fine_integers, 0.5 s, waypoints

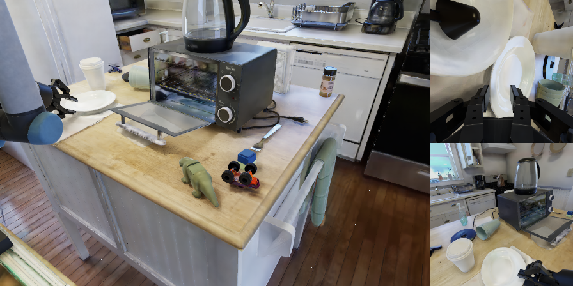R 440 284 43, 76 21 -61, 59 17 79, 30. Camera 2 -557 419, 70 45 -55, 53 -85 -2
44006,28446,4338,14597,19325,9435,2991

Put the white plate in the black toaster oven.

45381,28692,3524,14641,19354,9374,2997
